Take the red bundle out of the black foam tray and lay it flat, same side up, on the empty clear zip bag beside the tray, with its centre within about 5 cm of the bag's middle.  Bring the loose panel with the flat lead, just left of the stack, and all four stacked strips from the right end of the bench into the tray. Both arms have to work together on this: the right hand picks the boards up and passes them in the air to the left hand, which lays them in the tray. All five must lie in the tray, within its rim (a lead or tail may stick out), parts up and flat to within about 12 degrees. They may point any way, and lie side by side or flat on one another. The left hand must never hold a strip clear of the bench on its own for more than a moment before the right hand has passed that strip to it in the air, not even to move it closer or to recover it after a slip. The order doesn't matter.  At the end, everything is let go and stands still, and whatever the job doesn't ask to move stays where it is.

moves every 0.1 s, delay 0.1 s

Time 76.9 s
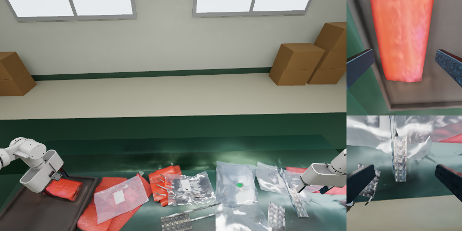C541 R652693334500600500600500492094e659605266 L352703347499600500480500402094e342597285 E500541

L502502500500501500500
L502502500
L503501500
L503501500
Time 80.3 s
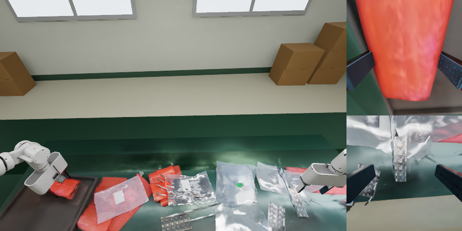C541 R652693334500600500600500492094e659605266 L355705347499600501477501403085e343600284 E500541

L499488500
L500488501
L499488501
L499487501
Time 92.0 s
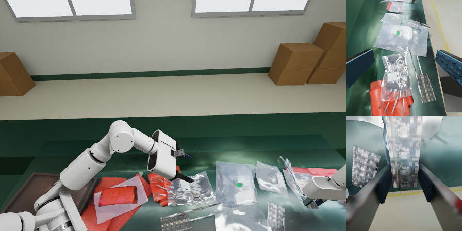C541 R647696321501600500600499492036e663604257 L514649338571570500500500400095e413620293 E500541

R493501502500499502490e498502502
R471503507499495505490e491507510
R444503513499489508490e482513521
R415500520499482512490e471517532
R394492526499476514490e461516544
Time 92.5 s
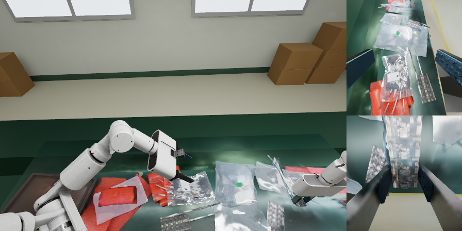C541 R631697325492600498600508503036e657607263 L514649338571570500500500400095e413620293 E500541

R378480528501470515490e452510554
R371466526503464513490e444500560
R373454521505459509490e437488564
R383445515507456505490e433474564
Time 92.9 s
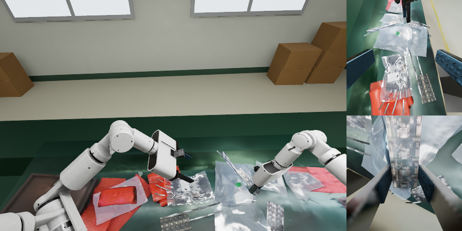C541 R581688335476597491584525549036e637609285 L514649338571570500500500400095e413620293 E500541

R397441508509456501490e432462558
R415441503510457496490e433454549
R434445500511460493490e436450538
R451452500512465491490e445451527
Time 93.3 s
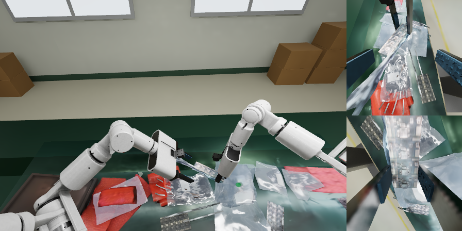C541 R541664338484598489537516592036e610594308 L514649338571570500500500400095e413620293 E500541

R467461500511472490490e454456517
R479471500508480491490e465465510
R489483501505489494490e479479504
R496494501502496498490e493492501
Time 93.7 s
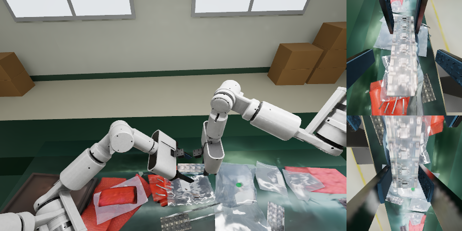C541 R527650338498600499502501600036e592578315 L514649338571570500500500400095e413620293 E500541

hold
hold
hold
hold
R500498500 L500500500500500500460
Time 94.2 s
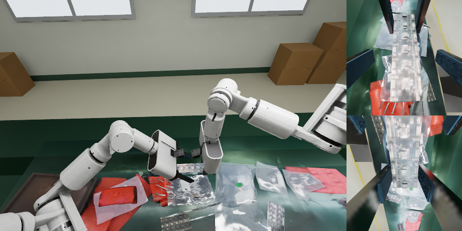C541 R527649337500600500500500600036e590577315 L514649338571570500500500400095e413620293 E500541

R501497499500502500490 L500500500500500500460
R501498499 L500500500500500500466
R501499500 L500500500500500500460e487495508
L500500500500500500466e484494510
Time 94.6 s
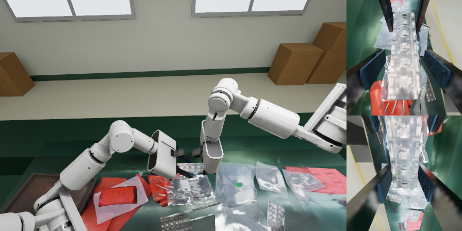C541 R528649338500600500501500600036e591576315 L514649338571570500499500400052e413619293 E500541

L499500501501500500477
L500501501500500500488
L500501500500500500489
L500500500500500500489
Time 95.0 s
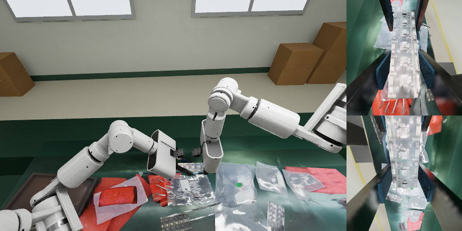C541 R528649338500600500502500600036e591576315 L513649338571570500499500400036e410618295 E500541

hold
R500500500500501500514
R500500500500501500509
hold
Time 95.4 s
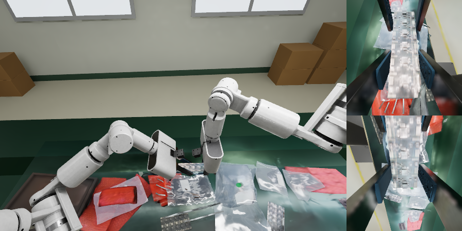C541 R528649338500600500502500600043e591576315 L514649338571570500499500400036e410618296 E500541

hold
hold
hold
hold
R500494500500500500540
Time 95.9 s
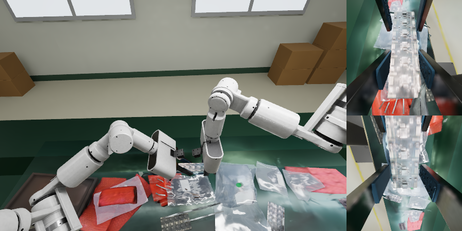C541 R528649338500600500502500600045e591576315 L514649338571570500499500400036e409618296 E500541

R499488500500500500540
R499486500500500500531
R500487500500500500517
R500492501
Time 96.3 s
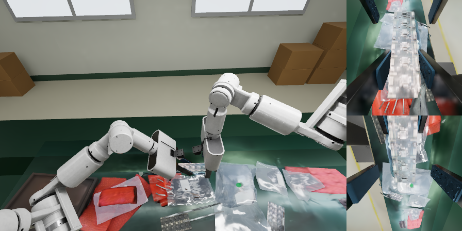C541 R528644338500600500502500600083e591574316 L514649338571570500499500400036e409618296 E500541

R500498501
hold
hold
L499500503500498499490e499502498
L494502514498493498490e497506494
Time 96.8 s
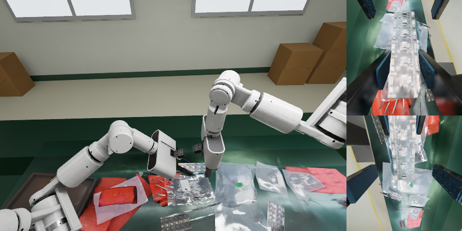C541 R528643338500600500502500600086e591573316 L513649338571570500500501400036e409618295 E500541

L485505529497486496490e495510490
L475509542495479495490e492514485
L462516552494474494490e490517481
L447523559494470494490e489519476
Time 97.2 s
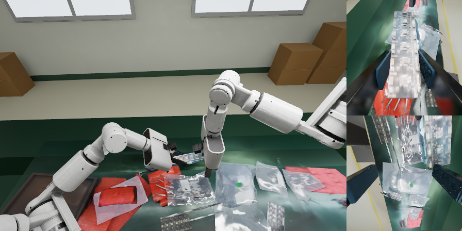C541 R528643338500600500502500600086e591573316 L506651352574566514523495403036e407623291 E500541

L428532562492465494490e488521471
L408541559492462495490e487521467
L389549550493460497490e486521463
L372556536493458498490e486520460
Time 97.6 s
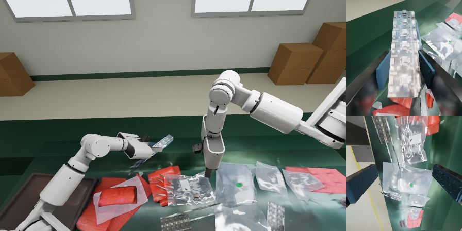C541 R528643338500600500502500600086e591573316 L473665378564563545568481429036e402631279 E500541

L358560519493458500490e487518458
L348559499494459503490e488515457
L345555479495461505490e489513456
L347550461496464507490e490510457
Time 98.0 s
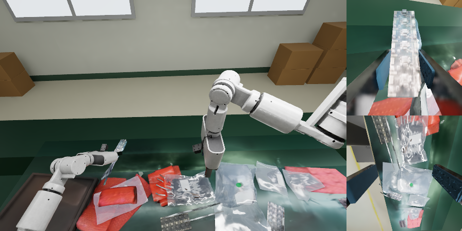C541 R528643338500600500502500600086e591573316 L412689384527568568596477484036e396638261 E500541

L354540447497467508490e491507459
L366530438497470509490e493505462
L383520434498474510490e494503466
L402511437498479510490e495501470
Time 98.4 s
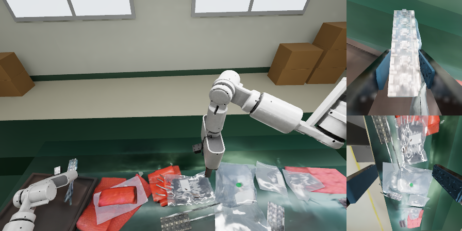C541 R528643338500600500502500600086e591573316 L353705362486572568594489532036e393641245 E500541

L422505444498484508490e496500476
L445501458499489506490e498500483
L469500475500494504490e499500490
L489500490e500500496
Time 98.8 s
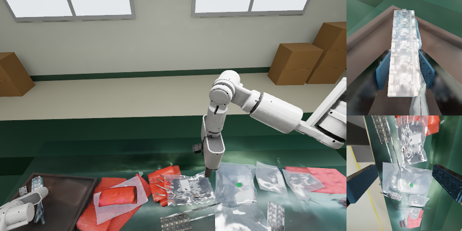C541 R528643338500600500502500600086e591573316 L323707341464570561586499551036e391641236 E500541

L498500497
L500500500
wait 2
L498506499
L496511499499499500490
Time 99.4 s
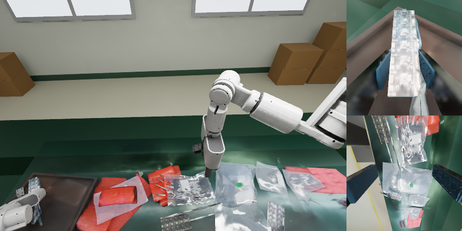C541 R528643338500600500502500600086e591573316 L322707340463570561585500552036e391641236 E500541

L495512500
L496510501
L497506500
L499502500500500500516
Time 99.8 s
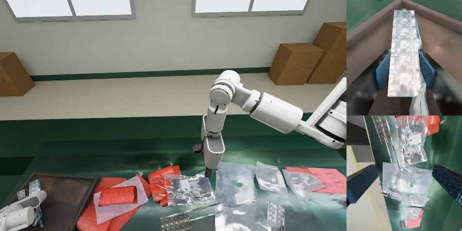C541 R528643338500600500502500600086e591573316 L320713339462571560585501553036e391641237 E500541

L500500500500500500516
L500500500500500500509
hold
hold
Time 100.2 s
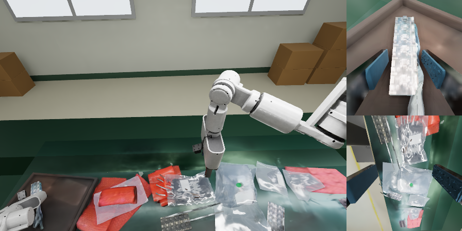C541 R528643338500600500502500600086e591573316 L320713339462571560585501553051e390641237 E500541

hold
L500494500
L500489500
L500487500500500500540
L500487500500500500540
L500488500500500500533
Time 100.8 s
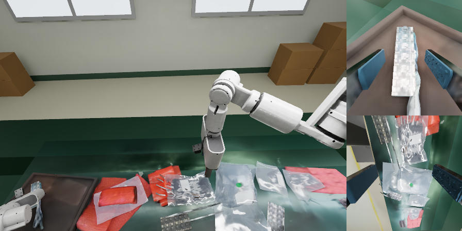C541 R528643338500600500502500600086e591573316 L319707340462570560585500553068e390641237 E500541

L500488500500500500520
L500488500500500500507
L500487500
L500493500
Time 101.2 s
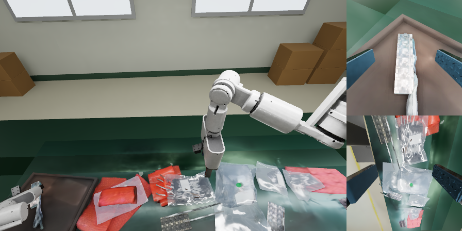C541 R528643338500600500502500600086e591573316 L319702340462570560585500553094e390641236 E500541

hold
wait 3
R502501500e502501500
R506505503501504500500e507502500
R511510507501510501500e513503500
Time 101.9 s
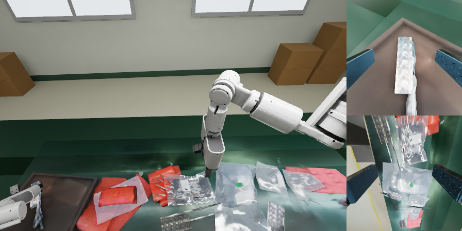C541 R528643338500600500504500600086e592573316 L319700340462570561585500553094e390641236 E500541

R519516510501514501500e519505500
R525521511500517500500e524507499
R531525512500521501500e528508497
R536529512501524501500e534509496
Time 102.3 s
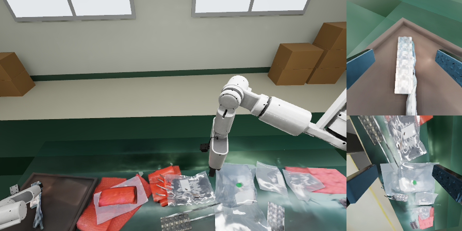C541 R536650342499600501526499597086e600575315 L319700340462570561585500553094e390641236 E500541

R542532511501526500500e537509493
R546534508500528501500e540508491
R551536504500530501500e543508488
R555537500500532501500e544507485
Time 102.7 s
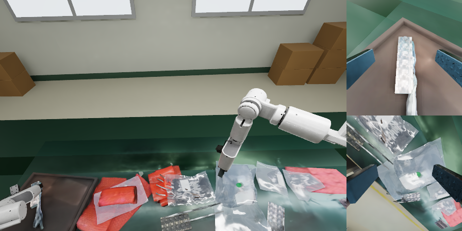C541 R555664347499600503563499578086e615579312 L319700340462570561585500553094e390641236 E500541

R557537496500532501500e544506483
R558536491499532500500e542505480
R558534486499532500500e540504478
R557532482499532500500e540502476
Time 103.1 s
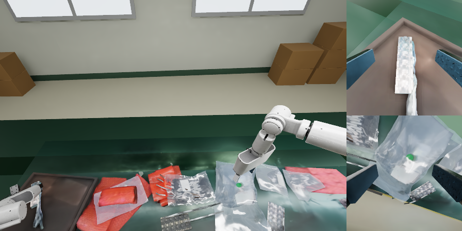C541 R578679344499600503592500539086e633581305 L319700340462570561585500553094e390641236 E500541

R556529479499531500500e537500475
R553526477499529500500e534498475
R549523475499527500500e531497475
R544520474499525500500e527496476
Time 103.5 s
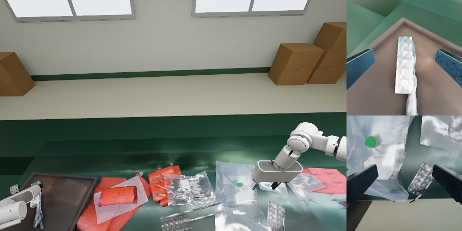C541 R601691336500600502600500494086e648581295 L319700340462570561585500553094e390641236 E500541

R538516475499522500500e523496478
R532513478499519500500e519496481
R526510482499515500500e515496485
R519507486499511500500e510497489
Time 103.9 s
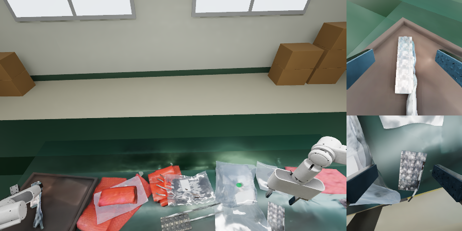C541 R616697326500600501593500464086e657580286 L319700340462570561585500553094e390641236 E500541

R511504492500506500500e506498493
R504501497e502499497
hold
hold
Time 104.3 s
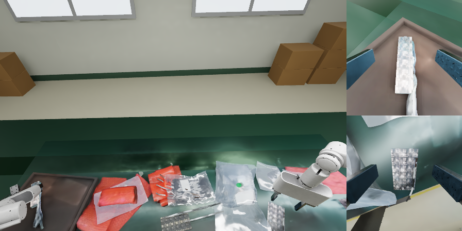C541 R620698323500600500590500457086e660579284 L319700340462570561585500553094e390641236 E500541

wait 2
R499511501e496507502
R499536502500501500500e488522505
R500554500499502500500e481533505
R499545497e484529503
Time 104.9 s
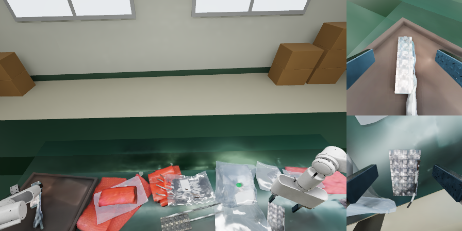C541 R620708323500600500589500455086e657583284 L319701340462570561585500553094e390641236 E500541

R499520497e493513500
R499504499
hold
hold
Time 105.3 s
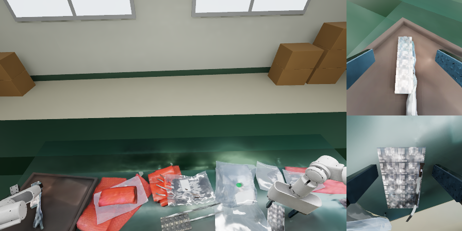C541 R620717321500600499589499455086e654590285 L319701340462570561585500553094e390641236 E500541

hold
R500501502
R499501503
R499501502
R499502502
R499502503
